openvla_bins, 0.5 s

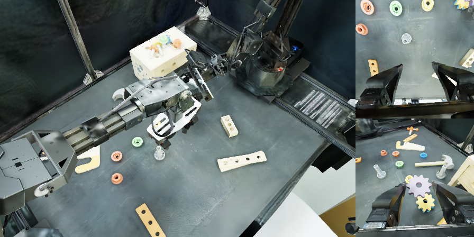R -11 -74 849, -86 49 15, -36 -78 52, 53. L -7 56 728, -5 51 86, 71 -59 39, 62. Camera 765, 0 -55 -84

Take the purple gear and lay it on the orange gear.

125 120 134 128 128 128 51 128 128 128 128 128 128 255
